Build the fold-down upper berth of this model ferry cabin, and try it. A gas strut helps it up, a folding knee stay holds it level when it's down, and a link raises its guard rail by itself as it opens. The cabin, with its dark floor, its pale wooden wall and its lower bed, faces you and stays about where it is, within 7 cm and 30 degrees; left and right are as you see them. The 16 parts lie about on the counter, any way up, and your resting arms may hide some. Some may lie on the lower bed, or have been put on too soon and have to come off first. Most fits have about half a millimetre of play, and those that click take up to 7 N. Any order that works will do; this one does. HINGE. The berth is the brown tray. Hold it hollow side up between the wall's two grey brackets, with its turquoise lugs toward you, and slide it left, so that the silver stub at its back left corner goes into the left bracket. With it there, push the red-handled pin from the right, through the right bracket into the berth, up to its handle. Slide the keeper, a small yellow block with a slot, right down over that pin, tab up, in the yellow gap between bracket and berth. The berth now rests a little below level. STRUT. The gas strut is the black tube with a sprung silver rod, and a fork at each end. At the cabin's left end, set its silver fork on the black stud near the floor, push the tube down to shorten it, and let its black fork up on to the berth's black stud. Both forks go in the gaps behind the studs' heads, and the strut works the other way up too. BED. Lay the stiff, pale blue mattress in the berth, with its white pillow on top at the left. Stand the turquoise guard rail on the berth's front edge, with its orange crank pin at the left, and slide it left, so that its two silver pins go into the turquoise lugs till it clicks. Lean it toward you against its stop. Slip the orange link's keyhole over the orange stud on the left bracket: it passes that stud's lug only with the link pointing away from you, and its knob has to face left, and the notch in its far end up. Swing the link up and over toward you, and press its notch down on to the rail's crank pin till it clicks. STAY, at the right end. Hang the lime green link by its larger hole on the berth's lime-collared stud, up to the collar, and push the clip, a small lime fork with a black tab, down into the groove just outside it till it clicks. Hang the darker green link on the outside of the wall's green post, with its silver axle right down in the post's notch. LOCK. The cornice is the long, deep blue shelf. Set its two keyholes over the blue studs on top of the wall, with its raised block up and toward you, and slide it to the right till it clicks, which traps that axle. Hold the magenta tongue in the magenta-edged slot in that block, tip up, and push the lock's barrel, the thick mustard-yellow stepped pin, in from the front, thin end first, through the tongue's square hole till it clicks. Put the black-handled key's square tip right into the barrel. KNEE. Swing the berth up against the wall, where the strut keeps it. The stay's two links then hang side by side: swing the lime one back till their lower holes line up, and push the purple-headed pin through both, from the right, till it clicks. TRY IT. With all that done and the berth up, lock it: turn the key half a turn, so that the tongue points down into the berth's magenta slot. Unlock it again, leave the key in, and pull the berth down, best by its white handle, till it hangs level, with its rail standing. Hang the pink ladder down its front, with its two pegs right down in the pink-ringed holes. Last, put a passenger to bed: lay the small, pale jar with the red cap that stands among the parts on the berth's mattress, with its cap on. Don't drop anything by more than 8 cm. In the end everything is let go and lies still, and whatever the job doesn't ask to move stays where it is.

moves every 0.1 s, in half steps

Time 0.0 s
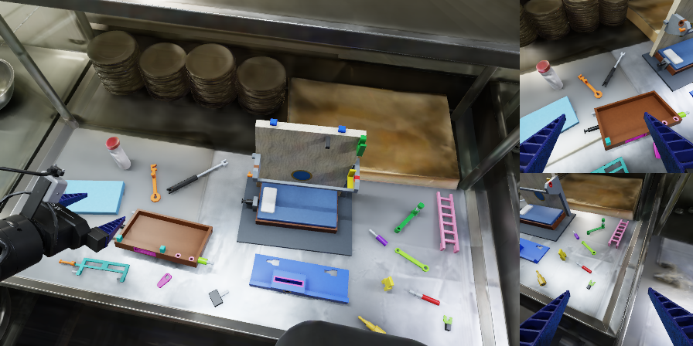C560 R619667266483559579598500521104e596583169 L419668329543558569586498448104e385631217

Re499502498
R501498502502502501500e500508494
R502496506507502502500e502518485
R505494509511504503500e503528479
R506492513514506505500e503538472
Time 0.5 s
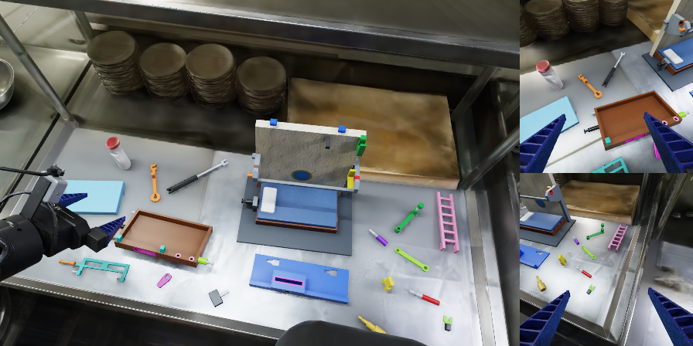C560 R619666267483555582598502519104e597588166 L419668329543558569586498448104e385631217

R504490515514506507500e504548468
R501490520517506508500e506558467
R500490525521506509500e508566469
R494490531522506513500e509576473
R489492536523506515500e512584476
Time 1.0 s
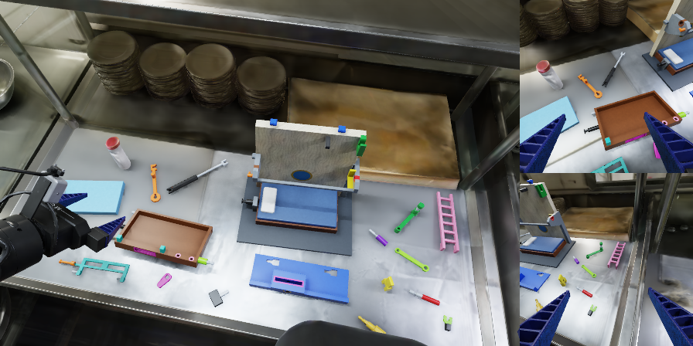C560 R619664272484541590599507515104e599602159 L419668329543558569586498448104e385631217

R481490544525502516500e514592484
R470488551526498520500e519598493
R464486557526498520500e519602503
R459484563526496520500e520604513
R443478567527490522500e521604525
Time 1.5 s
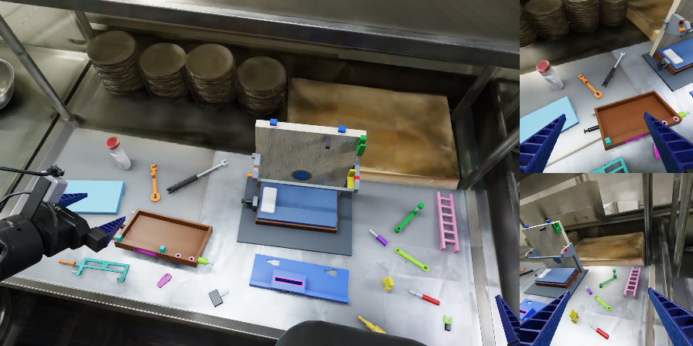C560 R611662285478517596596520518104e603627158 L419668329543558569586498448104e385631217

R436472571527488522500e522602537
R432468570524488520500e521596546
R424462570524484520500e519590557
R416456566524480519500e519582563
R415454560521480517500e516574568
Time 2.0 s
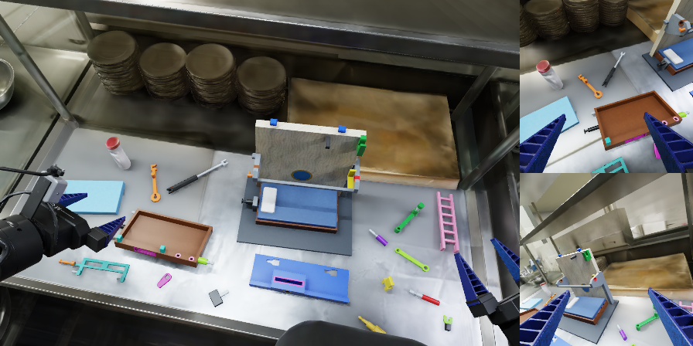C560 R592653303465492593588531536104e609650171 L419668329543558569586498448104e385631217

R415452554518482514500e512564569
R415452546518480512500e510552570
R417450537517480510500e510544568
R427456530515482508500e506536562
R436460523512486507500e504528555
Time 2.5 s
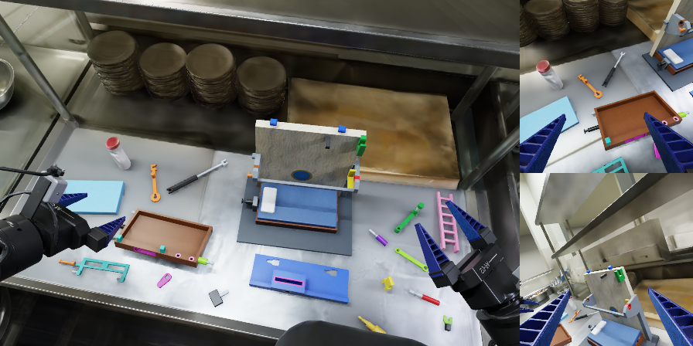C560 R570641314451473583576533556104e611664189 L419668329543558569586498448104e385631217

R447468518507488504500e504520545
R459474511507490502500e502514532
R476482504504494501500e501508520
R490494503e500504506
R496498501
